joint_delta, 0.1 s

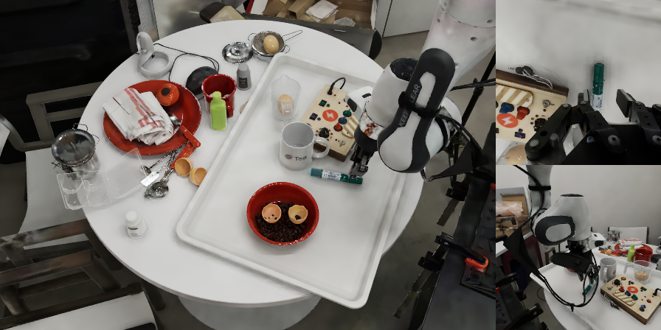R joints -15 35 6 -146 7 190 -31, 441 -61 71, 14 3 -99, -23 97 0, 40. Camera 321 713 1148, 26 -51 -82, -89 -45 -1

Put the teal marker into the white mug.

R503519498510501507501499
